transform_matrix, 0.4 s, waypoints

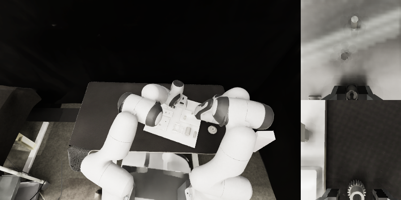R 491 -343 23, 0 0 -100, -27 -96 0, 40. L 589 -84 23, 0 1 -100, -28 -96 -1, 13. Camera -145 49 1152, 57 4 -82, 7 -100 1
right matrix: 0.963 -0.270 -0.003 0.491 -0.270 -0.963 0.003 -0.343 -0.004 -0.002 -1.000 0.023; gripper: 0.040
left matrix: 0.960 -0.281 -0.003 0.589 -0.281 -0.960 0.006 -0.084 -0.005 -0.005 -1.000 0.023; gripper: 0.013

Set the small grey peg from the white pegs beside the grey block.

right matrix: 0.961 -0.277 0.004 0.492 -0.277 -0.961 -0.002 -0.343 0.004 0.001 -1.000 0.033
left matrix: 0.961 -0.278 -0.002 0.591 -0.278 -0.961 0.002 -0.084 -0.002 -0.001 -1.000 0.033; gripper: 0.000
